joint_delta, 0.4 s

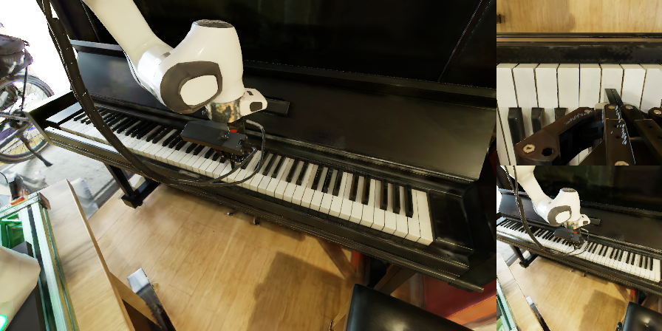R joints -5 26 1 -133 -2 160 -27, 516 -33 30, 1 -1 -100, -41 91 -1, 0. Camera 268 -412 476, 43 56 -71, 75 -65 -5

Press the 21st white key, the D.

R476390515441512443479554
